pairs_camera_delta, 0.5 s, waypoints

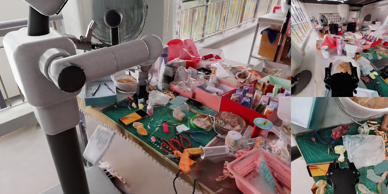R -26 34 1257, -5 81 59, 85 -27 45, 43. L -195 -296 1368, 90 4 43, 36 49 -79, 70. Camera 713, 0 -86 -51

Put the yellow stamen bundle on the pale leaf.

R: position x=+0 y=+16 z=+11 rotation rx=+0.1 ry=-0.1 rz=+0.0 grip=+1
